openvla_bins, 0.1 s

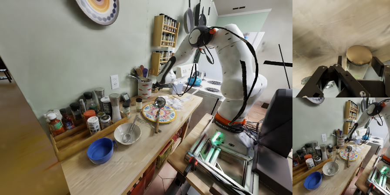R 114 -86 1136, -25 60 76, -94 2 -33, 64. Camera 457, 5 -89 -45

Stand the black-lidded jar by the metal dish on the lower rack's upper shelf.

128 128 128 128 128 128 183
